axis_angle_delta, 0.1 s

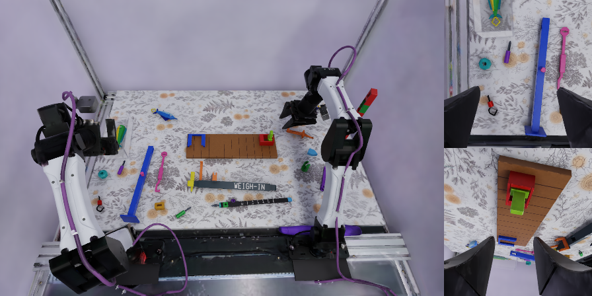R 441 -244 148, 8 22 -97, -99 -12 -11, 46. L 258 380 263, 73 0 -68, 0 -100 0, 88. Camera -199 42 899, 57 -4 -82, -3 -100 2

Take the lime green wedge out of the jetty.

right position: 0.0 1.1 -1.0; rotation: 0.31 0.62 -0.72 9.9; gripper: 4.4
left position: 0.0 0.0 0.0
